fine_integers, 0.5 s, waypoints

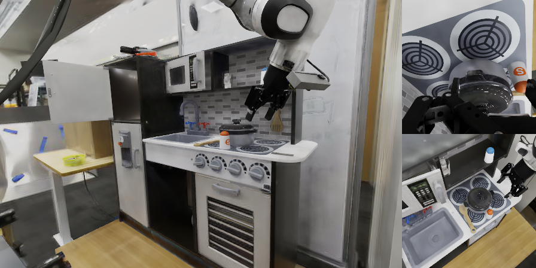R 717 -270 96, 18 47 -86, -91 41 3, 80. Camera 109 -468 146, 82 56 -15, 56 -83 -3
71651,-27039,9638,-14420,22627,4267,8034

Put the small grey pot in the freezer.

73512,-24478,4980,-14512,22182,4213,8033
